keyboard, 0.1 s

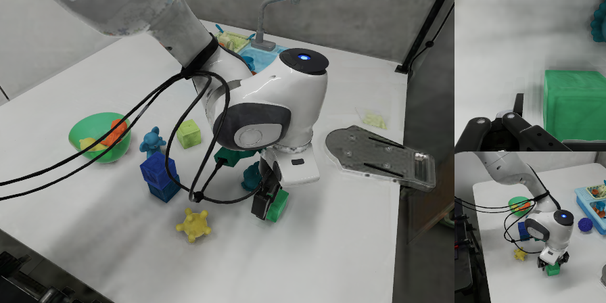R 99 526 338, -2 100 -3, 53 3 85, 80. Camera 556, 1 72 69, 100 -1 0

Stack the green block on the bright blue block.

> r1 x4
